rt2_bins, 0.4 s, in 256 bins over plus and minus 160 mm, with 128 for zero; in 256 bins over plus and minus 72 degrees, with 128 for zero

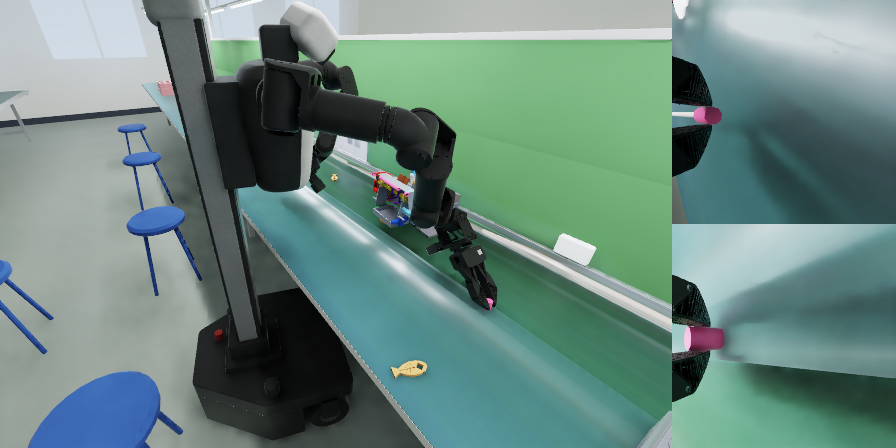R 496 -458 18, 19 -69 -70, 97 26 1, 20. L 44 401 56, -37 60 -71, -76 -63 -13, 15. Camera -78 -940 647, 23 83 -51, 96 -27 0

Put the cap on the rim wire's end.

0 127 129 132 128 129 127 237 128 128 128 128 128 128 246
